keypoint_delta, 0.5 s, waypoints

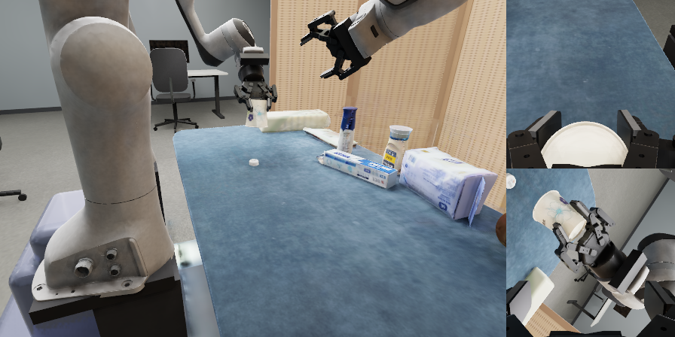R 148 33 757, -56 42 71, -60 -80 0, 85. L 19 175 892, 16 53 -83, -98 -2 -20, 46. Camera 375, 0 39 92, 100 0 0

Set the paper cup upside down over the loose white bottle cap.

R498485511507524476495523493 L491521492491525517500524518
